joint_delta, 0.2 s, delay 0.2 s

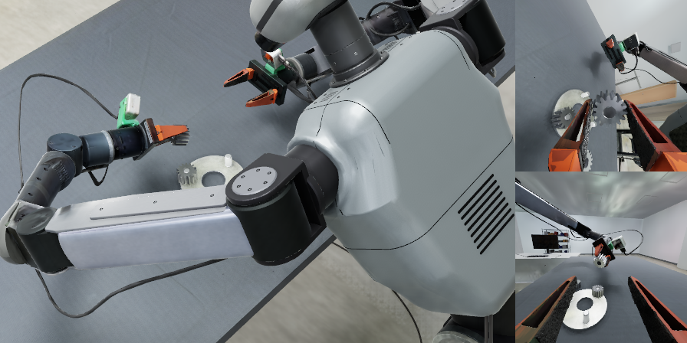R joints 1 130 -84 110 -46 -147, 389 -121 144, 15 97 20, 99 -15 0, 63. L joints -17 147 -97 -62 51 39, 410 41 137, -28 -92 -29, -57 -8 82, 42. Camera -390 706 1218, 43 -49 -76, -75 -66 0

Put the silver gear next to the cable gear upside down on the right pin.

R504548504516538480501 L550491550367402550458
